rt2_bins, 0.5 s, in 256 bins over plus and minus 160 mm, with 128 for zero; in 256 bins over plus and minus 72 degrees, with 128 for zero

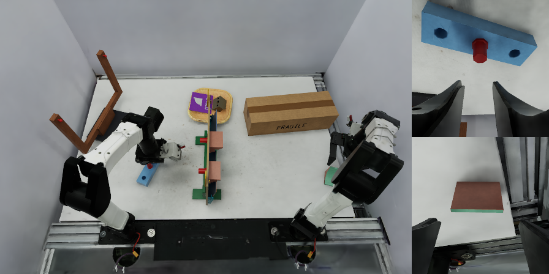R 224 -498 85, 6 -2 -100, -31 -95 0, 89. L 259 250 93, 0 0 -100, -100 5 0, 35. Camera -161 5 959, 51 1 -86, -1 -100 -2

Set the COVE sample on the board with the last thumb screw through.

0 128 128 128 128 128 128 0 129 128 129 128 128 128 155
